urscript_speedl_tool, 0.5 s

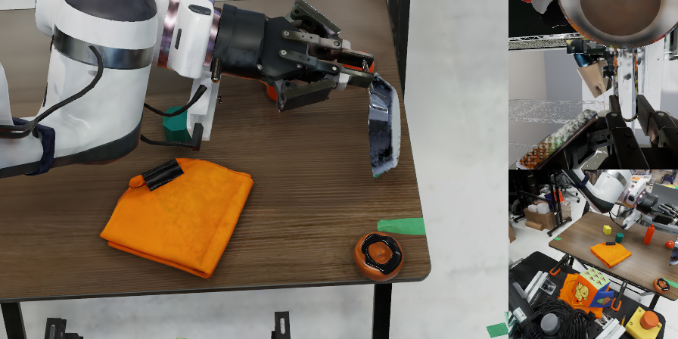R 117 721 507, 97 19 -12, 13 -1 99, 22. Camera 930, 0 88 47, 100 0 0

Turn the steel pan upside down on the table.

speedl(in_tool([0.011, 0.000, -0.001, 0.06, -0.18, 0.01]), a=5)
rq_move(255)
